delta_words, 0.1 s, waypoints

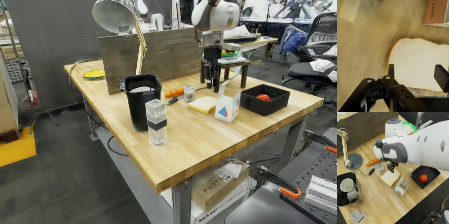R 186 330 871, 2 97 -23, -56 -17 -81, 61. Camera 420, -2 46 89, 100 4 0

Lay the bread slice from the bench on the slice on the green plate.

R left 2 down 29 away 14 tipleft 2 open 1
